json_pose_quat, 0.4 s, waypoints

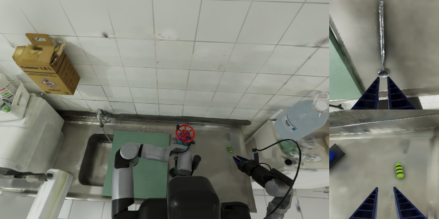R 318 -372 82, 73 36 -58, 21 -93 -31, 28. L 197 -24 46, -17 4 -99, -21 -98 -1, 16. Camera 58 50 1170, 48 0 -88, -2 -100 -1
{"right": {"position": [0.318, -0.372, 0.082], "rotation": [0.190, -0.887, -0.030, -0.419], "gripper": 0.028}, "left": {"position": [0.197, -0.024, 0.046], "rotation": [0.012, -0.991, 0.104, 0.085], "gripper": 0.016}}

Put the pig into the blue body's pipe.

{"right": {"position": [0.349, -0.383, 0.031], "rotation": [0.061, -0.896, -0.127, -0.421]}}
